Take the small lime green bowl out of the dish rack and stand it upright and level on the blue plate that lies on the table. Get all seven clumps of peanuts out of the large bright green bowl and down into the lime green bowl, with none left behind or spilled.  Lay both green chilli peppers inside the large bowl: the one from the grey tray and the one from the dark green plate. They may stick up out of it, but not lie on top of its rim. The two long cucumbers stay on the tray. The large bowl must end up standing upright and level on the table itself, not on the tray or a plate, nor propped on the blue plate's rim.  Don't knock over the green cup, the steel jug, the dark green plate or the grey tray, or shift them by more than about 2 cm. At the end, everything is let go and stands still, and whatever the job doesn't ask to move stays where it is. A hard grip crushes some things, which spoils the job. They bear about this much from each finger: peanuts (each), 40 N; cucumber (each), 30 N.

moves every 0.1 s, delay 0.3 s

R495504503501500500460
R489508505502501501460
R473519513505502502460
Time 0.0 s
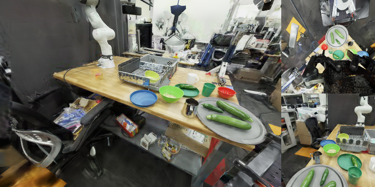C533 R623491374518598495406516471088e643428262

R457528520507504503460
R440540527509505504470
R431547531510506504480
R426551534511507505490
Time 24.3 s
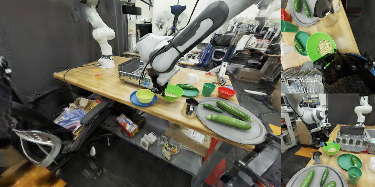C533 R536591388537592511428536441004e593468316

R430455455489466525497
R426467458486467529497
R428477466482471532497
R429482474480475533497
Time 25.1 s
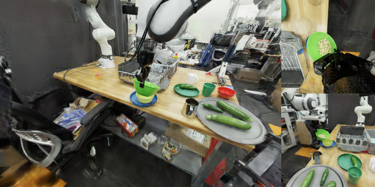C533 R499568367487599496462491408004e602457314

R471494500492495512497
R478493501495497508497
R483491501496498506497
R486490501497498505497
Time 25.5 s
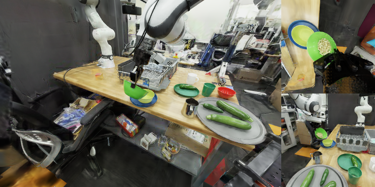C533 R490569366472595483472475407004e604462320

R488490500498498504497
R489491501498498504497
R491493501498499503497
R495496501
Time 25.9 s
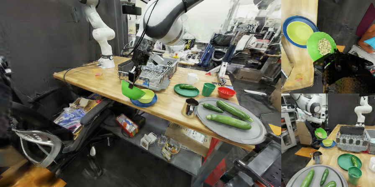C533 R487569366470594482473473407004e604464321

R498499500
hold
R502500498
R502500498
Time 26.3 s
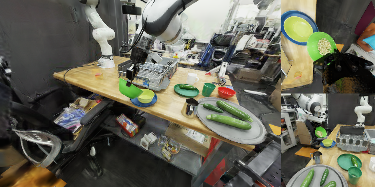C533 R485567366467592481474471408004e603464322

R502499498
R502499499
hold
hold
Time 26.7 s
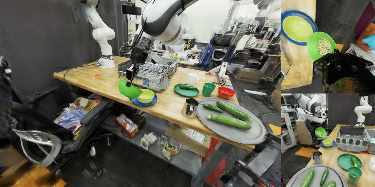C533 R485567366467592480475471408004e604465322

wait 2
R504498502500501502497
R507497503499501506497
R513496506496502511497
R517496509494502515497
R522497512493503518497
R523498513492503520497
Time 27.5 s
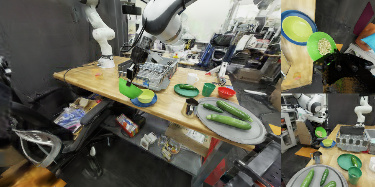C533 R486566367464590477476467409004e607465324

R521499512491502519497
R517500511491502518497
R513501510491502517497
R510501509490502516497
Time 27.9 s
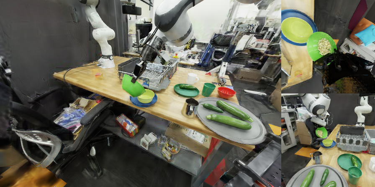C533 R493563371449580469481454413004e617465329

R509501508490501515497
R510500507489500514497
R511499508489500514497
R511497511488500515497
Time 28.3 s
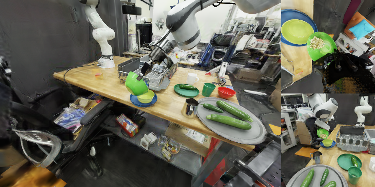C533 R498562375436568463487443419004e628470335

R512496514487500516497
R512496516487500517497
R512498517486501517497
R512499517486501517497
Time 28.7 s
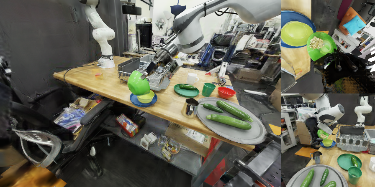C533 R503561378429554456496433426004e636477339

R511500515486501517497
R509500514487500516497
R506501512489500514497
R504502510491500512497
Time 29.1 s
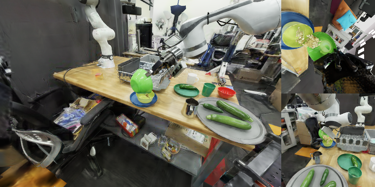C533 R509560383422536450506424435004e643487343

R499503506494501508497
R496503502496500505497
R494503499
R494502498
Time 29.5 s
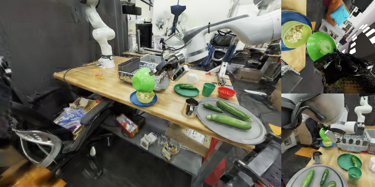C533 R513560387418522447516420442004e647495345

R495503498
R495504498
R495505498
R496505498
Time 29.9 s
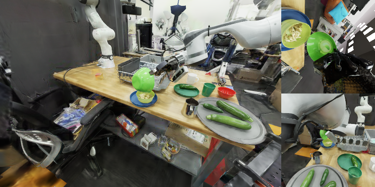C533 R513559387417519447518419444004e647498345

R498504499
R500503500
R501502501
R502502501
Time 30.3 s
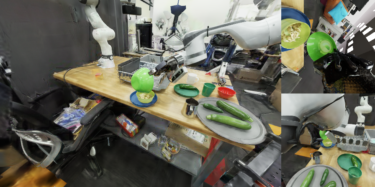C533 R511560386417518447519419444004e646499346

R502502501
R502502500
R501502499
hold
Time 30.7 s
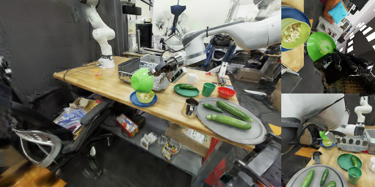C533 R511560387417518447518419444004e646499346

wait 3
R497499496503500496497
R493498493506500493497
R482496484514500484497
R473494475521501475497
R471494468528502464497
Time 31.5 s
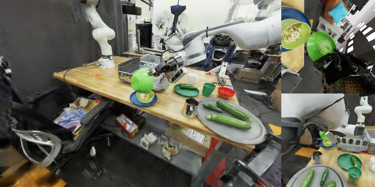C533 R511560386418519446518419444004e644497345

R474495464533504457497
R495504472535507451497
R516511482536511449497
R536516494536515450497
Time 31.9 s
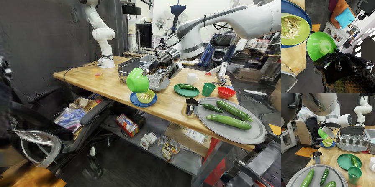C533 R499558379425547453501429429004e635483340

R547517502535518452497
R555520509531522454497
R557522512528525456497
R563528518521530458497
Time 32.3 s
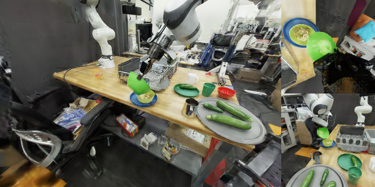C533 R501562374458589481467465412004e617459324

R569534523516534460497
R571542531511537464497
R569549538509538467497
R550563533505530475497
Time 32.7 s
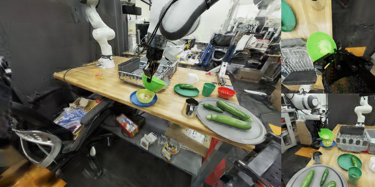C533 R517567378501599510438509422004e604452310

R531576526503521482497
R514578516501511490497
R505574508501506494497
R501558503500502496497
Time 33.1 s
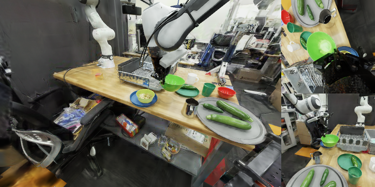C533 R535577388532594512422533448004e596458310

R498544502
R497530501500500499537
R498523501501500500537
R500519500500499500534
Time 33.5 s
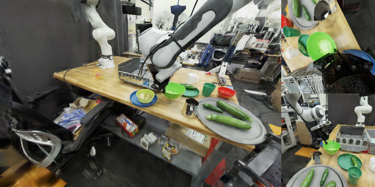C533 R537592390537592510421538452004e591468315

R501519499500499500524
R502520498500499499515
R503521497500499499505
R502519497
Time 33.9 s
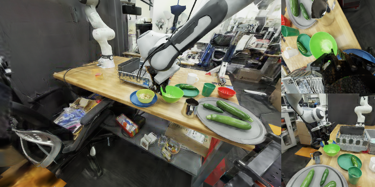C533 R536593390537592511420538452036e590470316

R501515498
R500508499
hold
R499497500
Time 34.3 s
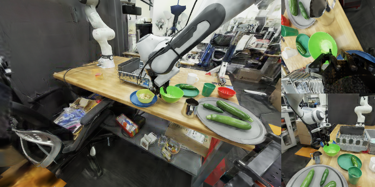C533 R537598390538592511421539452041e589472316

R499496500
R500496500
R500497499
R501497499
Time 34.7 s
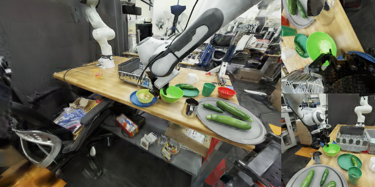C533 R536599390538592511421539452041e589473317

R501498498
R501498498
R501498498
R501498498
R501498498
R501499498
R502499498
R502500498
R502500498
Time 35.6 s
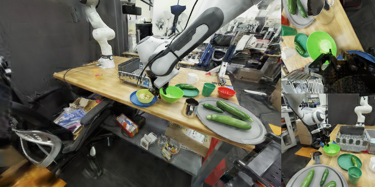C533 R536598390538592512421538452041e589473317

R502500498
R503500498
R503500498
R502500498
R501499499
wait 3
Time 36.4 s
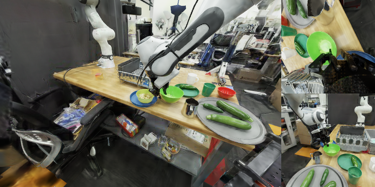C533 R536598390538592511421538452041e589472317

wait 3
R498495499
R496489499
R491473498
R487459497
R491451502498497501500
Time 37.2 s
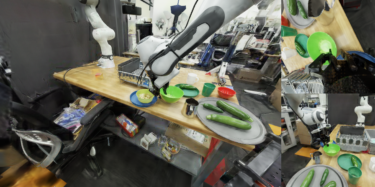C533 R536597390538592511421538452041e590471316

R497449507496495501500
R517459520492489502500
R535470530489484503500
R552483541486479504500
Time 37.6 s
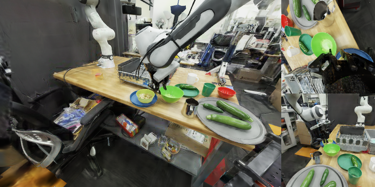C533 R534585389538592512422539451041e592467315

R562490546485477505500
R562499550484475506510
R557506553484473508510
R550515556485473508507
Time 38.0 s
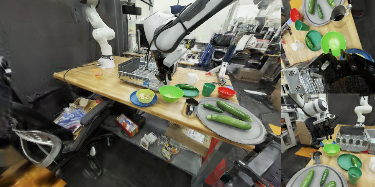C533 R548575400537593508432532434041e600462317

R545522559485473508500
R535528561486474508500
R528534563487476508500
R520534556489480507500
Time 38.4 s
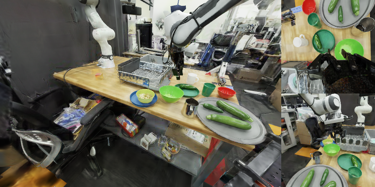C533 R570575415532595501451518415051e610463324

R515532549490484506500
R506526538493488505500
R499520530495491504500
R493514521497495503500
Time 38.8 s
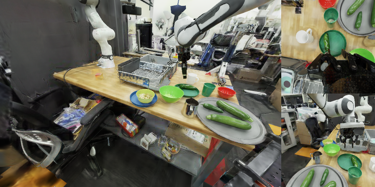C533 R582582429528596496469505405051e615471332

R490510515498497503500
R490508511499498503500
R491508510499499503500
R493508509
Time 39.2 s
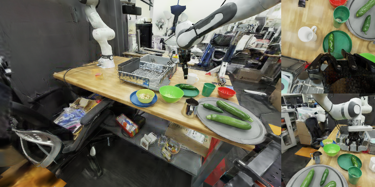C533 R584585434527596494475501403051e616478336

R493508508
R494507509
R495503509
R496498509
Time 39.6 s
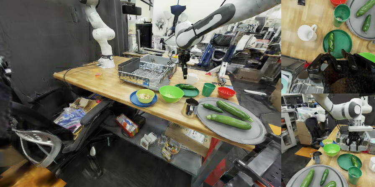C533 R583586434526596493476499403051e616480337

R497495506
R499494503
R500496501
R502498499
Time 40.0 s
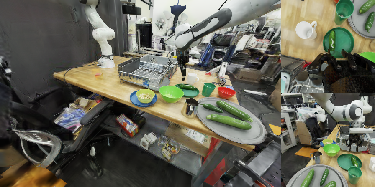C533 R582588436525597493476499403051e615483338

R502500498
R503500498
R503500498
R503500498
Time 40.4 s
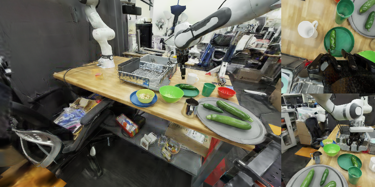C533 R582587437524597493476499403051e615484338

R502500498
R501500498
R501500498
R500500498
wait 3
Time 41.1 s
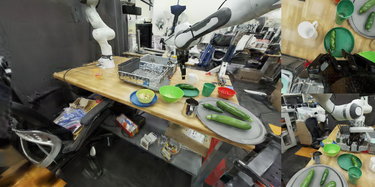C533 R582587437525597493476499403051e615484338

R501498500
R504504500
R507510499501499500500
R511519499
R514527500501498500500
R516530500501497501500
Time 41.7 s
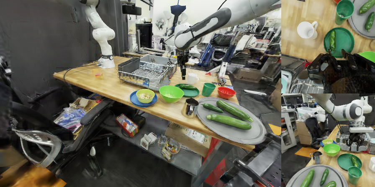C533 R583588436526596493476499403051e615484338

R516532502501497501500
R513530503501497502500
R510528504502498501500
R507527505502498501500
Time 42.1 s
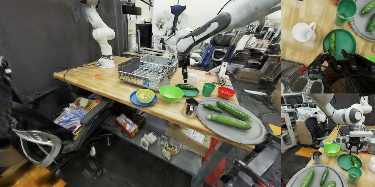C533 R587595435526596492477499403051e616484339

R505525506502498501500
R503523507502498501500
R503522508502498501500
R501517508503498501500
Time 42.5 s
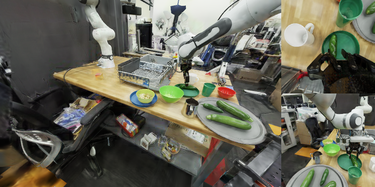C533 R591601433526596492477498403051e617485339

R500513509503498501500
R499510508502498501500
R499508507502498501500
R499508508502498501500
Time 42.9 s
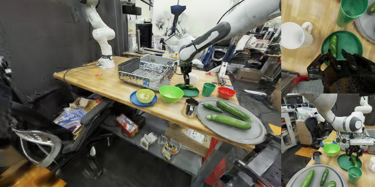C533 R592605433526596492477498403051e618486340

R499508508502498501500
R499508506
R498506505
R497503504
